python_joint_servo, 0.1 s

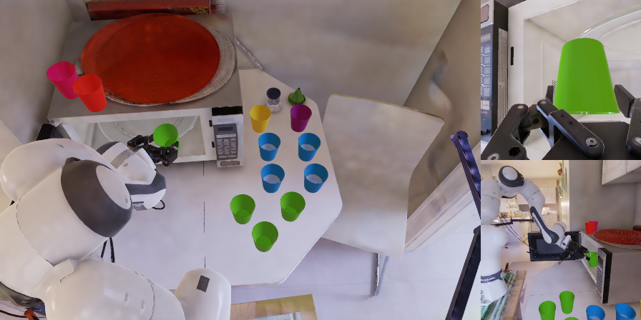R joints 71 25 -52 -134 -104 144 157, 600 66 185, 77 -50 -40, 54 84 -1, 73. Camera -96 -73 1093, 54 -7 -84, -13 -99 0
arm.servo_j([1.234, 0.438, -0.908, -2.341, -1.823, 2.514, 2.735])
arm.gripper.move(0.073)

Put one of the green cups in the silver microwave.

arm.servo_j([1.041, 0.605, -0.816, -2.136, -1.848, 2.632, 2.750])
arm.gripper.move(0.034)
